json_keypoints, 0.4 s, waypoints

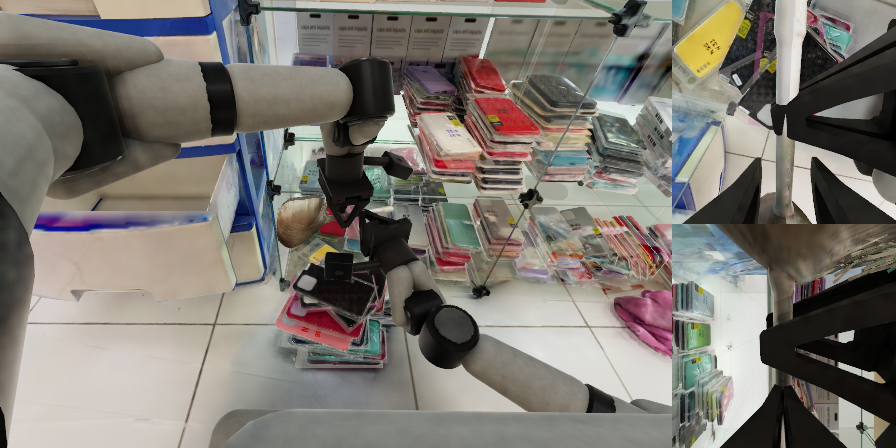R 496 4 317, 92 39 -1, 1 0 100, 1. L 489 44 319, -1 0 -100, -96 -28 1, 30. Base. Camera 67 58 713, 72 -1 -70, 1 -100 2
{"right": {"points": [385.5, -42.3, 318.1, 495.8, 4.5, 306.4, 496.0, 4.5, 327.8]}, "left": {"points": [490.7, 43.8, 439.3, 464.9, 36.9, 319.6, 513.3, 51.0, 319.0]}, "base": [0.0, 0.0, 0.000]}

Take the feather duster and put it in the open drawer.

{"right": {"points": [385.4, -43.1, 318.6, 495.7, 3.7, 306.3, 496.1, 3.7, 326.3]}, "left": {"points": [490.5, 44.1, 439.7, 479.3, 41.5, 319.8, 498.5, 47.1, 319.6]}}
